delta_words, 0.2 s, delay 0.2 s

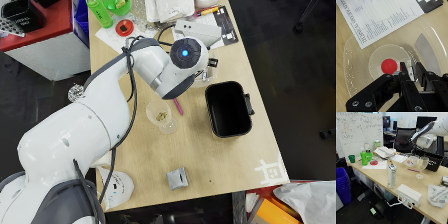R 9 697 418, 11 88 47, 95 5 -31, 21. Camera 825, -16 94 29, 99 17 0

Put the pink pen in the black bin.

R left 58 up 33 near 29 tipnear 13 ccw 15 tipright 11 open 6
